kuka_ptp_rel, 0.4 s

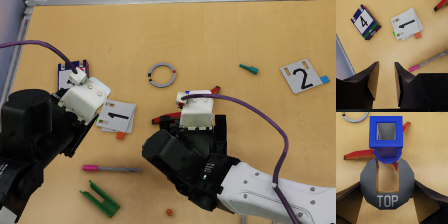R joints 60 109 71 -11 48 40, 315 35 90, 86 2 -51, 2 -100 0, 76. L joints -12 58 52 -34 -2 29, 297 268 190, 75 -12 -64, -46 -80 -39, 28. Camera 2 -2 854, 43 12 -90, 6 -99 -10

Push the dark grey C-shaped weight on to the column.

R: PTP_REL {A1 0.06, A2 0.07, A3 0.24, A4 -0.26, A5 -0.03, A6 0.15}
R: GRIP(62.4)
L: GRIP(28.7)
